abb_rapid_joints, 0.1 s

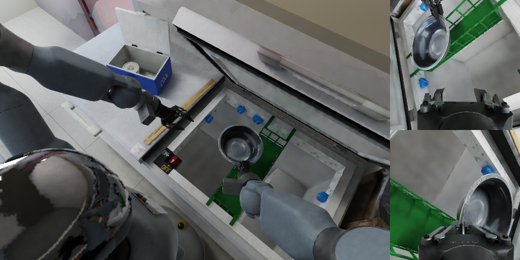R joints -106 -64 46 125 39 -14 13, 461 -89 56, 52 37 -77, 62 46 64, 9. L joints 78 48 -28 -129 -37 -6 6, 424 169 133, 45 -45 -77, -73 32 -61, 56. Camera 117 -136 883, 36 31 -88, 65 -76 0
T_ROB_R: MoveAbsJ [-105.9,-63.7,46.3,125.5,39.4,-13.7,12.6], vmax, fine, tool0;
T_ROB_R: g_MoveTo 8.7;
T_ROB_L: MoveAbsJ [78.0,48.0,-27.6,-128.8,-37.5,-5.7,6.2], vmax, fine, tool0;
T_ROB_L: g_MoveTo 55.5;

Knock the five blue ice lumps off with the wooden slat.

T_ROB_R: MoveAbsJ [-105.5,-60.9,42.6,125.4,38.5,-13.6,13.6], vmax, fine, tool0;
T_ROB_R: g_MoveTo 2.1;
T_ROB_L: MoveAbsJ [78.5,46.4,-26.6,-128.0,-40.9,-5.2,6.1], vmax, fine, tool0;
